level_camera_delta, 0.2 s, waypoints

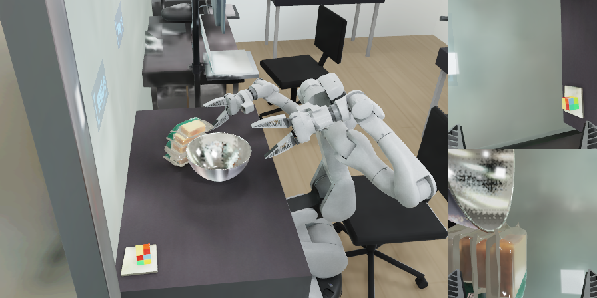R -72 1042 1779, -79 15 -59, -13 -99 -9, 119. L 122 819 1245, -93 36 -9, 37 93 1, 119. Camera 1223, 0 56 83, 100 0 0

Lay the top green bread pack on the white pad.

R480502486500500501499
